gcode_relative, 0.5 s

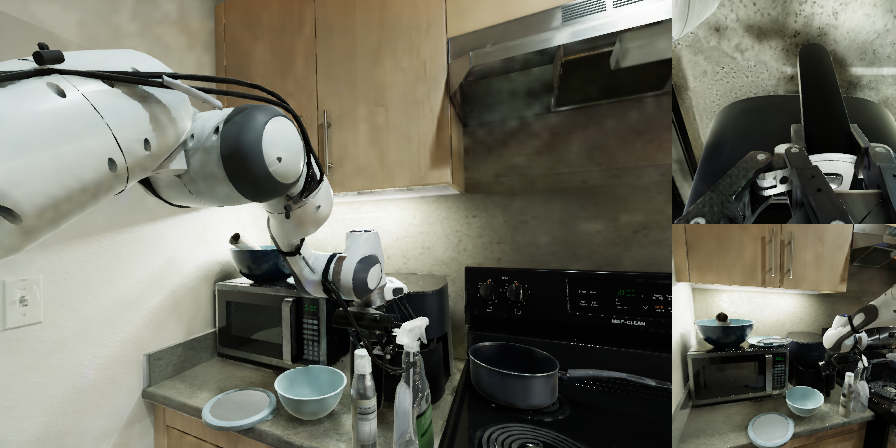R 804 -81 135, 28 -2 -96, 7 100 0, 35. Camera 2 -309 472, 92 39 1, 39 -92 -2

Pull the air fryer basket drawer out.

G91 G1 X-12.6 Y0.6 Z0.7 A0.3 B0.0 C0.0 S0.0
